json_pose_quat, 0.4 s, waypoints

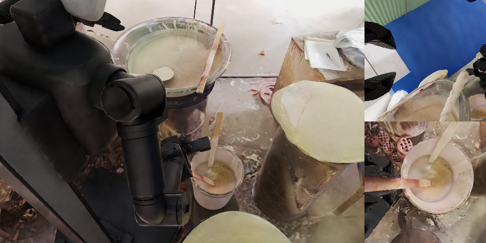R 211 -278 634, 18 -20 -96, -80 -59 -2, 27. L 403 117 1132, 16 -98 -10, 53 17 -83, 50. Camera -321 -506 1741, 55 27 -79, 45 -89 0
{"right": {"position": [0.211, -0.278, 0.634], "rotation": [0.051, 0.884, -0.448, 0.126], "gripper": 0.027}, "left": {"position": [0.403, 0.117, 1.132], "rotation": [0.244, 0.156, 0.724, -0.626], "gripper": 0.050}}

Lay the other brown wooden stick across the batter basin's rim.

{"right": {"position": [0.190, -0.253, 0.777], "rotation": [0.019, 0.885, -0.430, 0.176], "gripper": 0.000}}
